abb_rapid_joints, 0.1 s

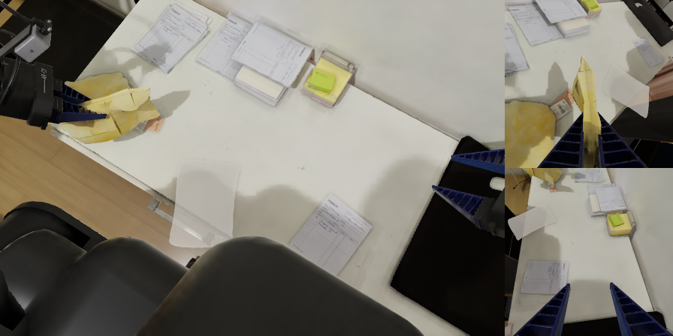R joints -51 -70 11 -101 -114 88 -133, 380 -161 204, 7 72 -69, 99 -10 0, 54. L joints 42 57 57 -112 126 86 131, 207 373 131, 42 -66 -63, -56 -73 39, 16. Camera 139 25 699, 20 12 -97, 51 -86 0
T_ROB_R: MoveAbsJ [-51.0,-70.1,10.6,-100.9,-114.1,88.3,-132.5], vmax, fine, tool0;
T_ROB_R: g_MoveTo 54.2;
T_ROB_L: MoveAbsJ [42.0,57.3,57.5,-112.3,125.9,86.1,130.8], vmax, fine, tool0;
T_ROB_L: g_MoveTo 16.4;

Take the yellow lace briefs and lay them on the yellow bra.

T_ROB_R: g_MoveTo 54.8;
T_ROB_L: MoveAbsJ [43.4,55.6,58.1,-108.1,125.0,86.2,131.2], vmax, fine, tool0;
T_ROB_L: g_MoveTo 0.0;
